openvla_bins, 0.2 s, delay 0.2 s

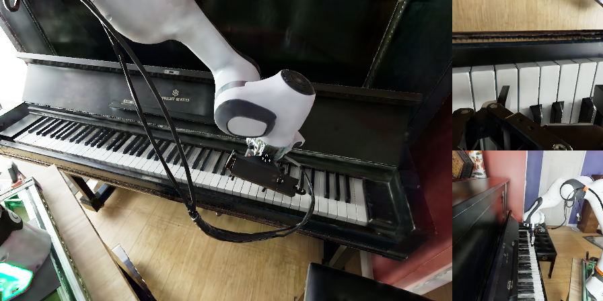R 63 95 656, -18 63 76, -94 -34 6, 88. Camera 553, -5 -70 -71

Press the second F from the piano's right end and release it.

124 124 109 129 128 129 255
